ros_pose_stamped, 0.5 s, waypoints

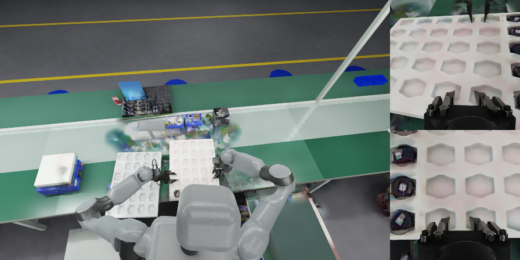R 491 -139 54, -4 21 -98, 99 12 -1, 41. L 460 123 56, 28 -64 -72, -95 -30 -11, 40. Camera -83 1 1450, 57 1 -82, 5 -100 3
right_pose: {position: {x: 0.4908, y: -0.1387, z: 0.0540}, orientation: {x: -0.659, y: -0.744, z: -0.066, w: 0.085}}
right_gripper: {position: 0.0406}
left_pose: {position: {x: 0.4604, y: 0.1233, z: 0.0564}, orientation: {x: 0.735, y: -0.563, z: 0.330, w: 0.181}}
left_gripper: {position: 0.0404}

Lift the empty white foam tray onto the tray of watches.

right_pose: {position: {x: 0.4850, y: -0.1207, z: 0.0956}, orientation: {x: -0.658, y: -0.744, z: -0.074, w: 0.091}}
right_gripper: {position: 0.0415}
left_pose: {position: {x: 0.4492, y: 0.1754, z: 0.0960}, orientation: {x: 0.736, y: -0.575, z: 0.315, w: 0.171}}
left_gripper: {position: 0.0409}
